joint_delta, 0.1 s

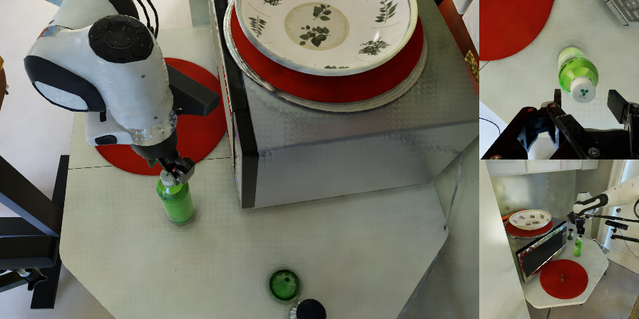R joints -12 30 -7 -90 3 118 107, 655 -216 225, -1 0 -100, 79 -62 0, 59. Camera 778 -551 917, 2 45 -89, 100 -5 0

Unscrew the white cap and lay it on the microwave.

R499510501492504521498499
